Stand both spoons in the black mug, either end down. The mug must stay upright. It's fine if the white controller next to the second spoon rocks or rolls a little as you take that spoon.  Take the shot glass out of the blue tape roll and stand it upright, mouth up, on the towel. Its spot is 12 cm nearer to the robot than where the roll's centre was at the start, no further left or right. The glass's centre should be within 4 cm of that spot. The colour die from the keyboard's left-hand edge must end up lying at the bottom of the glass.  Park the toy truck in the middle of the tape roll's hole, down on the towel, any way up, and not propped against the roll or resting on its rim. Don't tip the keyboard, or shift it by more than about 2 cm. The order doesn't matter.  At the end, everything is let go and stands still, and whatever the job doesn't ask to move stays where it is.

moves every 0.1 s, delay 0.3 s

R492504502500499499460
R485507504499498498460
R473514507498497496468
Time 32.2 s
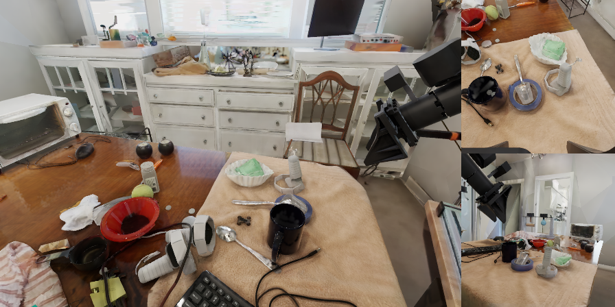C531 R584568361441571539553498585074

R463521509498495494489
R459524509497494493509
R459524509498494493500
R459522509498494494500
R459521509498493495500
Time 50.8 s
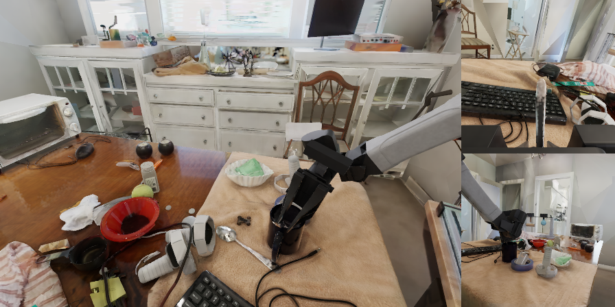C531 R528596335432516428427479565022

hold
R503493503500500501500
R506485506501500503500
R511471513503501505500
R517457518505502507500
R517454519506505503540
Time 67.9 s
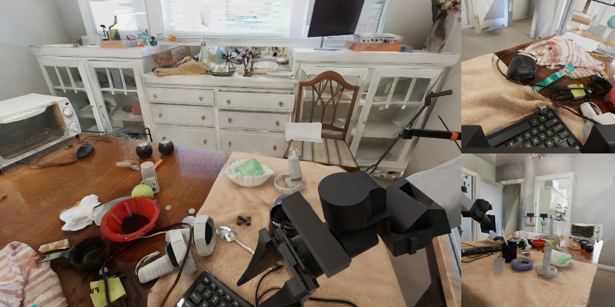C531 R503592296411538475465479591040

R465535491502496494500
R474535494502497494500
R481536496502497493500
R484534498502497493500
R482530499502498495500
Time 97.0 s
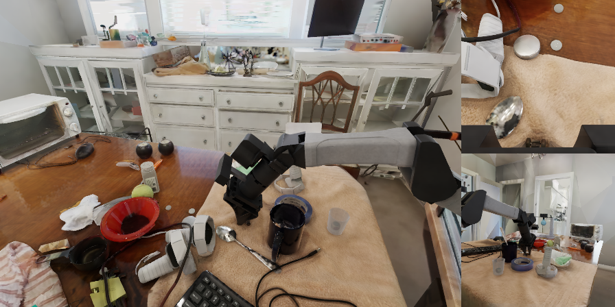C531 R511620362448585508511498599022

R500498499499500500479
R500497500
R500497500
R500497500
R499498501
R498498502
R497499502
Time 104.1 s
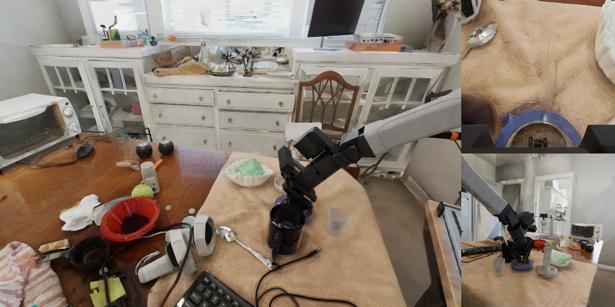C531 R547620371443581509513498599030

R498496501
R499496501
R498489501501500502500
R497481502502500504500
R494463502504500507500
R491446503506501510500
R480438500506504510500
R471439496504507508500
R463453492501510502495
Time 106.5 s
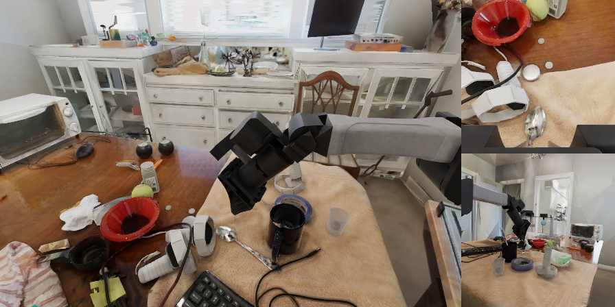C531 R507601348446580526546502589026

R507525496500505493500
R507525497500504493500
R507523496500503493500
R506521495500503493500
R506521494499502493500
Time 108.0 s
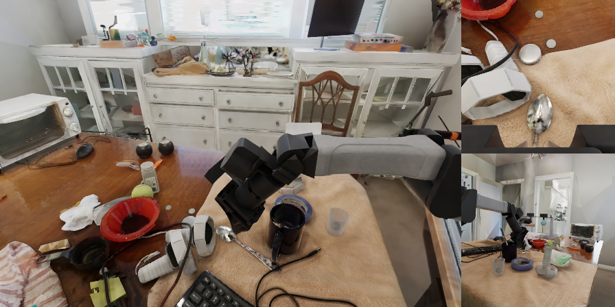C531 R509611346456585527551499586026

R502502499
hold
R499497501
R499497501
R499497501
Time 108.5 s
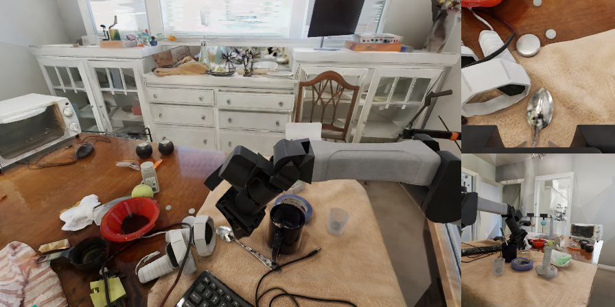C531 R510614345459587528552497585026

R499497501
R499497501
R499498501
R499497501
R499498501
R499498500
R499498500
R499498500
R499498500
R499498500
R499498500
R499498500
R497503500500496501500
R494508500500493501500
R495512500500491500500
R496513499499491500500
R497516499499492499500
R500516500499494498500
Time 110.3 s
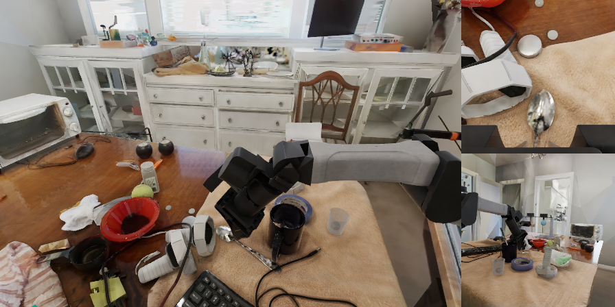C531 R509615344457586527550498587026

R500514501499496498500
R501517501499497497500
R503520501499498496500
R503521501499498496500
R503520501499499496500
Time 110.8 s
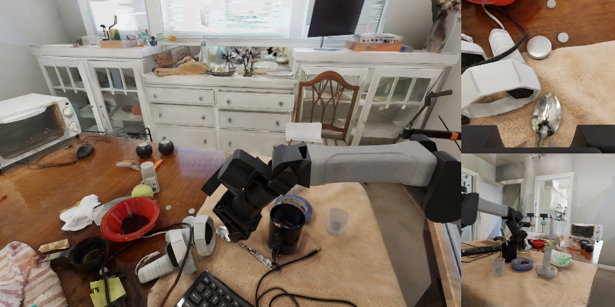C531 R508616344455586524545498590026

R503517501499499497500
R503515501499499497500
R502514501499499497500
R503514501499499497500
R503513501
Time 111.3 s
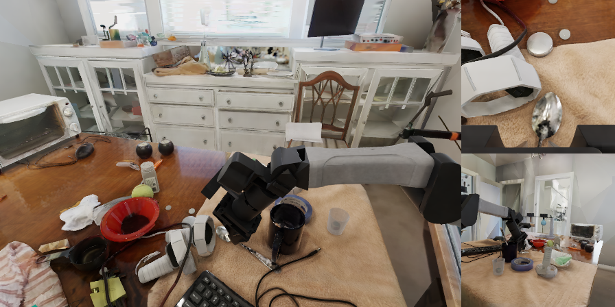C531 R508618344456586524544498590026

R504510500
R503506500
R502504499
R502504499
R502504499
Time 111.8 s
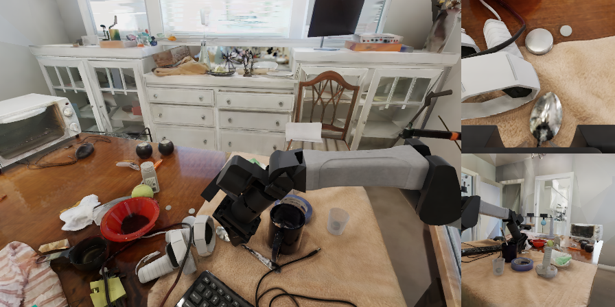C531 R508620345457587523543498590026

R502502499
R502501499
R502501499
R502502499
R502501499
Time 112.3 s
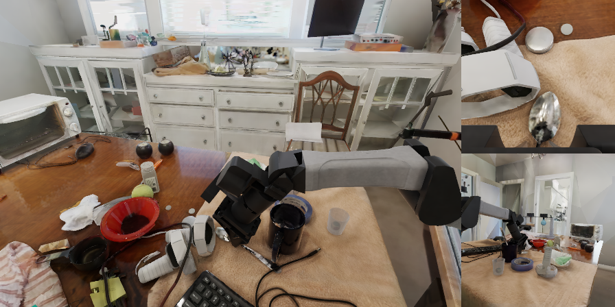C531 R508621345457587523543498590026

R502501499
R502501499
R502501499
R502501499
R502502499
R502501500
R502501500500500499475
R502501500500500499475
R503501502501500499487
R503501503501501499488
R503501502501500499488
R503501502501500499488
R503501502
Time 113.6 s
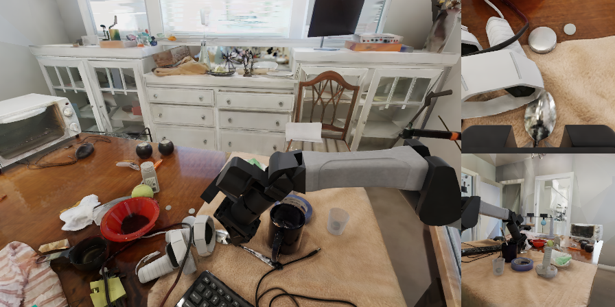C531 R508621344456587522543499590013

R503501503
R503501503
R503501503
R503501502
R503501502
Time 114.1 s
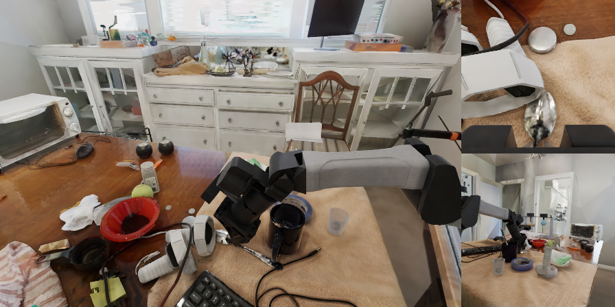C531 R508621344456587522543499590013

R503501503
R503501502
R501500505501502499490
R500499508502504500490
R497495515504509503490
R493492521506513506490
R488488529509515509490
R483483533511515512490
R478472538514514516490
R476462540516513519490
R477443538517509523490
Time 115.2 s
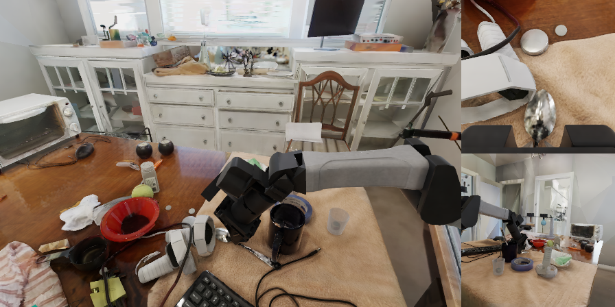C531 R507621346456585528549497587013

R477423534519505526490
R478424527515503524490
R475426521512502522490
R475434515509502520490
R479428509509497522490
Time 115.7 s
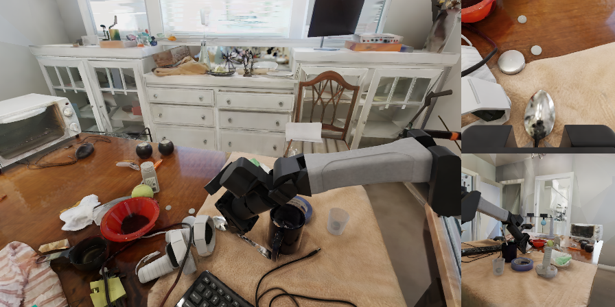C531 R506619354451576543556489582012

R481418504509492525490
R482420503508492524490
R475420504507494524490
R475430506506497521490
R479430501505492522490
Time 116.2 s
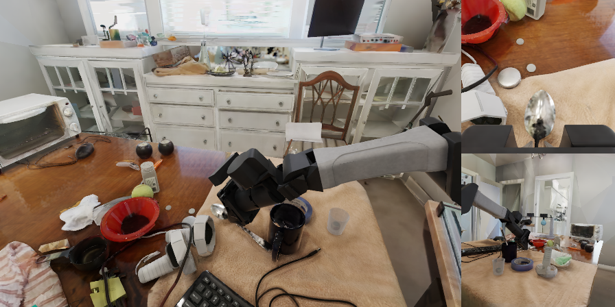C531 R505612356443568546553489584012

R483424495506487524490
R485426496505488523490
R481425499505492522490
R479430502504495521490
R482427498505491523490
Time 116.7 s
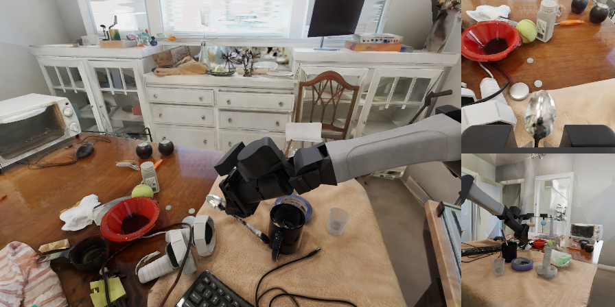C531 R503605355433561542546491588012

R485419494506486525490
R486422495505488524490
R484423498505492522490
R486416496506489526490
R490428497505491522490
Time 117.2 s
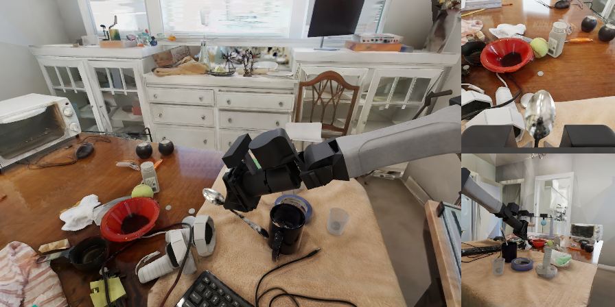C531 R501598354423553535538494592012

R495421494506487524490
R492425497505490523490
R500417495507487526490
R498423496506490524490
R505417494507486526490
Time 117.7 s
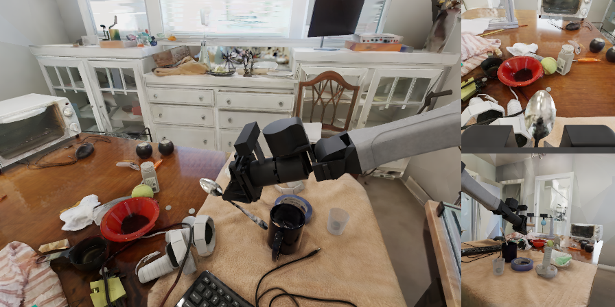C531 R501590353414543528529496596012

R499422496506489524490
R511418494507486526490
R508426496507490523490
R518422495508487525490
R522423495509485526490
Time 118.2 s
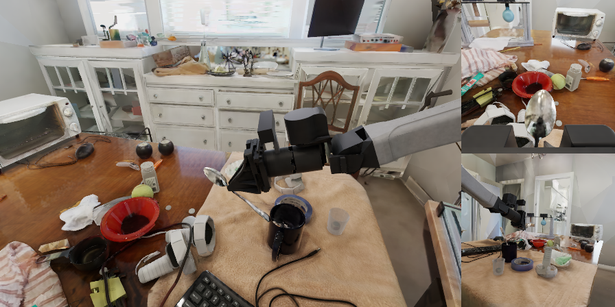C531 R503581352406531517517497599012

R529424494509483528490
R519428495508487526490
R508440494507490522490
R500452493507493519490
R500464493506494515490
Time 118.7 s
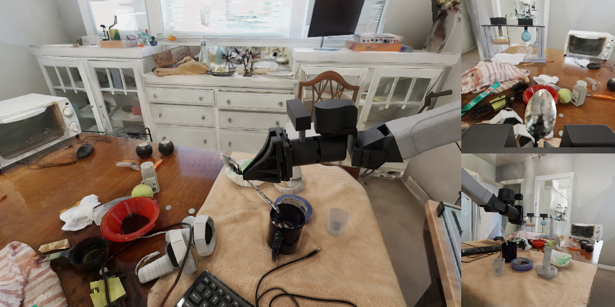C531 R513574353402517504504497600012

R500470496505496513490
R499470497505497512490
R498470498504498512490
R498473499504498511490
R498476500504498511490
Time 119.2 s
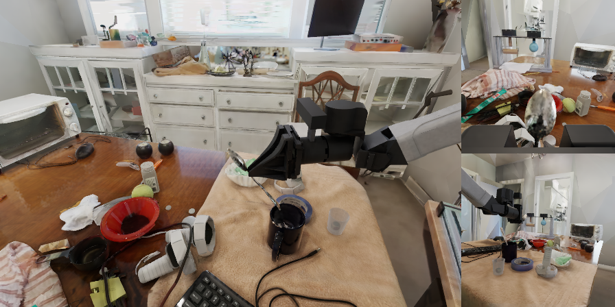C531 R513573352401511499499495600012

R497478501504498510490
R497478501503498510490
R496477502503499509490
R497476502503499509490
R497476501503499509490
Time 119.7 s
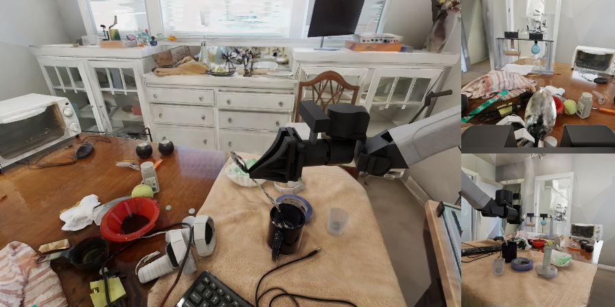C531 R513573351400509498498495600012

R497476501503499508490
R497476501503499508490
R497478501503499508490
R497480502502500506490
R497484501502500505490
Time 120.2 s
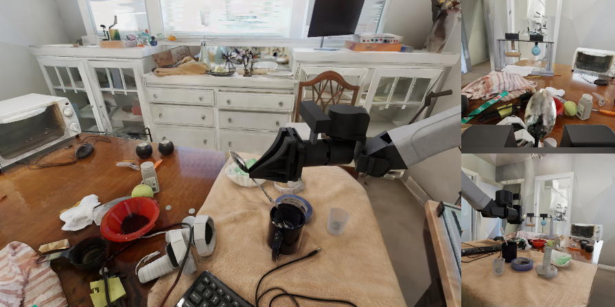C531 R513573351400507498497494600012

R498488501501500503490
R498490500
R499492500
R499495500
R500497500
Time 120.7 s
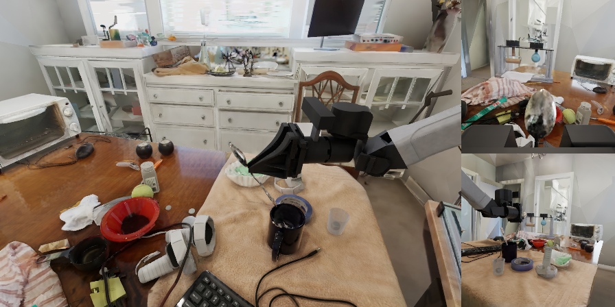C531 R512569352400502498497492600012

hold
hold
hold
hold
R503503500
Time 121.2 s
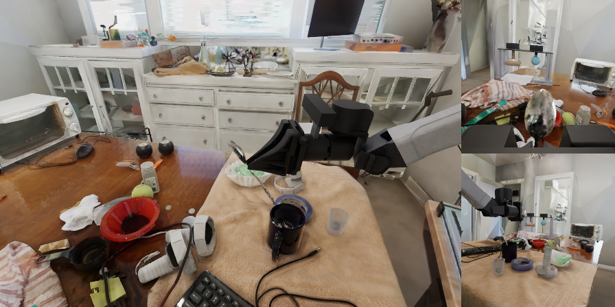C531 R512568352400501497497492600012

R506507499501499500490
R511516499502499500490
R517524499503498500490
R522534498503499499490
R524535498
R523531497503499502490
R520525497502499503490
R516517498502499504490
R513516498502499503490
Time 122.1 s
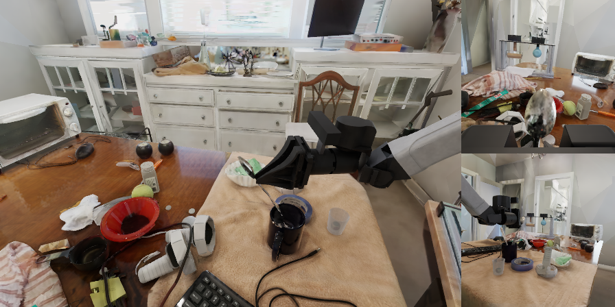C531 R519580352400504496496491600012

R512518498
R511522498
R510525498
R510526498
R510527498
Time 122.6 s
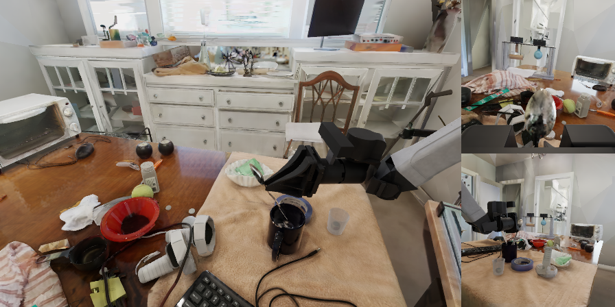C531 R523582351400498496496488599012

R510528498499500497490
R509528498499500496490
R509527498499500496490
R508524497499500496490
R507523498499500496490
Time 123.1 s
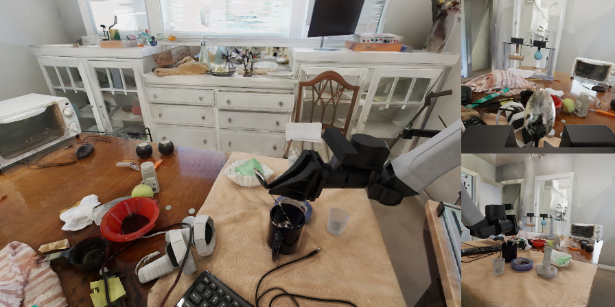C531 R525585351400497496496488599012

R506523498499500495490
R506523499498500495490
R506523499498500495490
R506523499498500495490
R505522499498500495490
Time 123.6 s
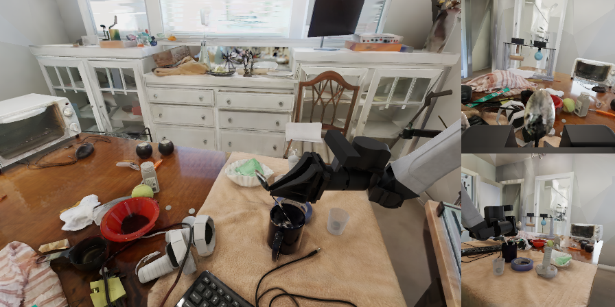C531 R525585351400496496496487599012

R503515500499501496490
R502505501
R500499502
R500498502
R500498502
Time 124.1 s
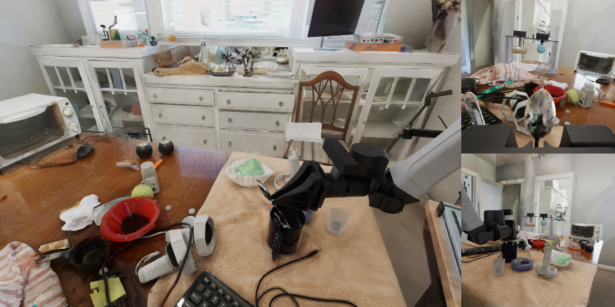C531 R527592350400500494494489599012

R500498502
R500498502
R500498502
R500499501
R500498501
hold
R500498500
R500497500
R500496499
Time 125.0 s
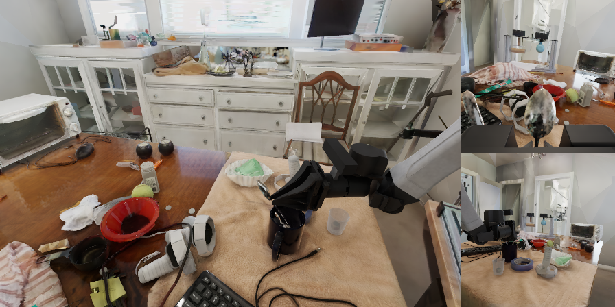C531 R527592350400501496495489599012

R500497499
R500497499
R500497499
R500497499
R500497499500499501514
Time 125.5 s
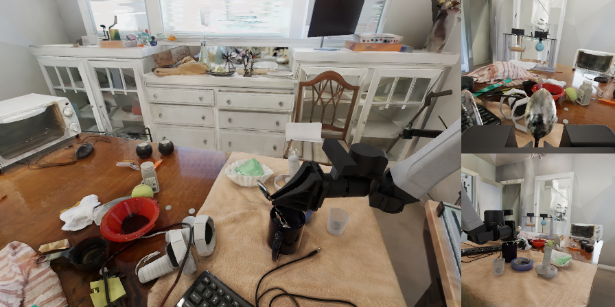C531 R527592351400502496496489599012

R500497499500499501513
R500497499500499501512
R500498499
hold
hold
hold
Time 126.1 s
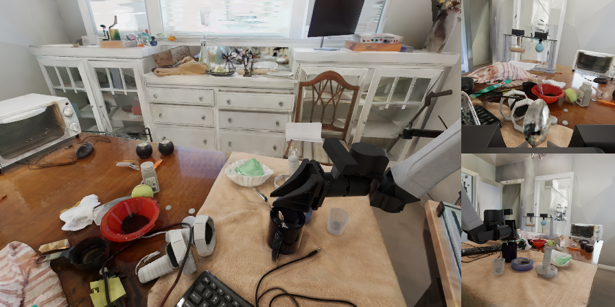C531 R527591351400501496496488599023

hold
R502496499500499502500
R504491499
R510479499502500505500
R516468498503500507500
R524460498503499508500
R529456499503499508500
R536460501502499505530
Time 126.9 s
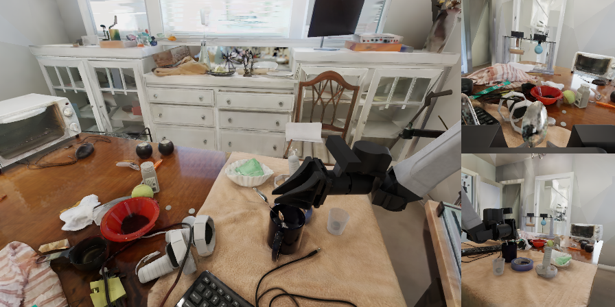C531 R529588351400499497497487599023

R541465500500499502530
R528483498498498499518
R514501496497498496500
R501517495495497494500
R499524496495498492500
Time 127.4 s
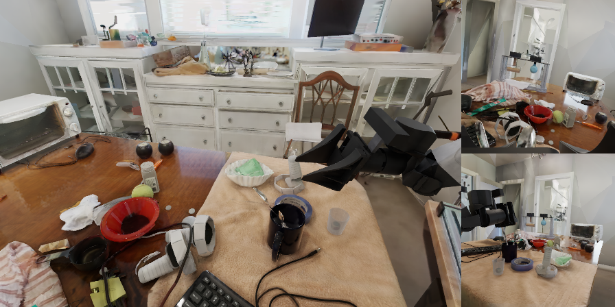C531 R543566353401486498501480598053

R499521496495498493500
R498520496496498494500
R499518497496499495500
R498513498497499496500
R499508499
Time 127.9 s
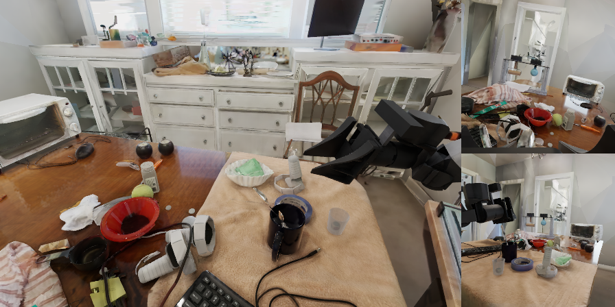C531 R544567353401488496498482598053

R499501499
R499498499
R499497500
R499497500
R499497501
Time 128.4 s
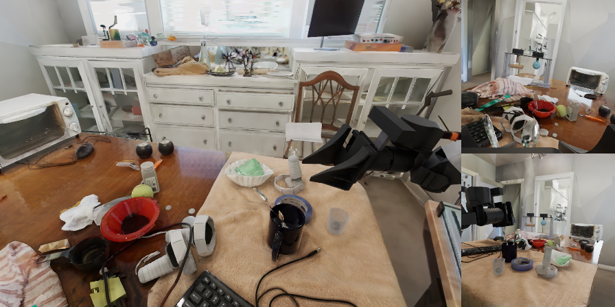C531 R544571352400492496497485599053

R499497501
R499497501
R499497500
R499497501
R499497500
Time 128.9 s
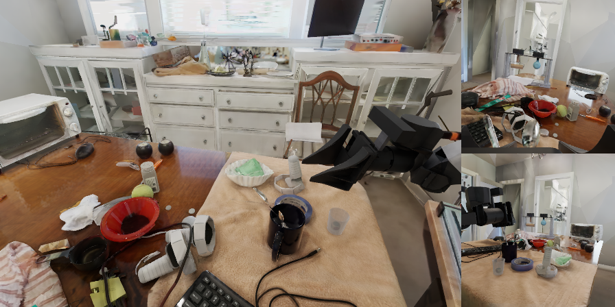C531 R544571352400492496497485599053

R499497500
R500497500
R500497501
R500497501
R500497501
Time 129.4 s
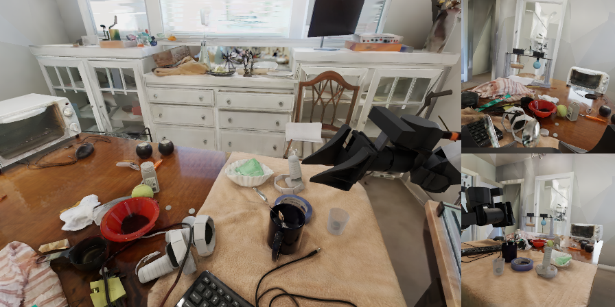C531 R544572352400492496497485599053

R500497501
R500497501
R500497501
R500497501
R500498501
done
